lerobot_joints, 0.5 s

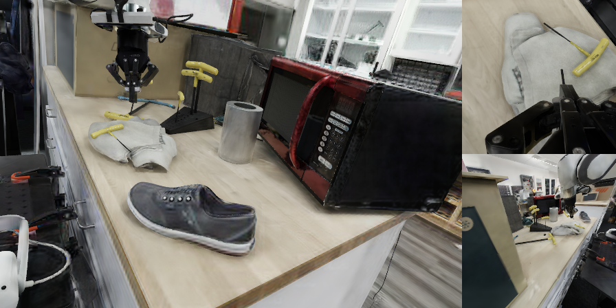R joints 3 -15 14 -145 -20 117 -26, 382 34 130, -9 -41 -91, -80 57 -18, 3. Camera 144 -657 307, 61 70 -38, 79 -59 18
{"j1.pos": 2.9, "j2.pos": -14.8, "j3.pos": 14.0, "j4.pos": -145.4, "j5.pos": -19.8, "j6.pos": 117.5, "j7.pos": -26.1, "grip.pos": 3}

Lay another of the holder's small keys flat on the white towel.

{"j1.pos": 3.3, "j2.pos": -7.2, "j3.pos": 14.3, "j4.pos": -144.3, "j5.pos": -31.3, "j6.pos": 111.2, "j7.pos": -42.8, "grip.pos": 1}
